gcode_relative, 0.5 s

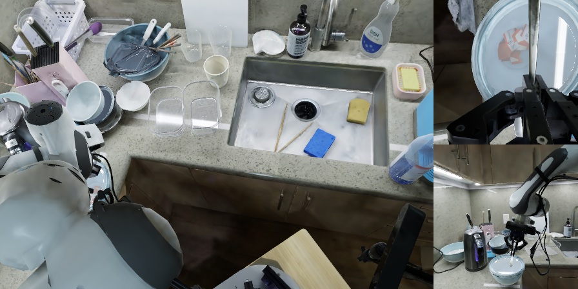R 579 129 144, 10 23 -97, 70 67 23, 8. Camera 50 -117 964, 42 -15 -89, -53 -84 -11

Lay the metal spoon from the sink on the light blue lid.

G91 G1 X1.6 Y26.7 Z-7.3 A0.0 B0.0 C0.0 S0.2
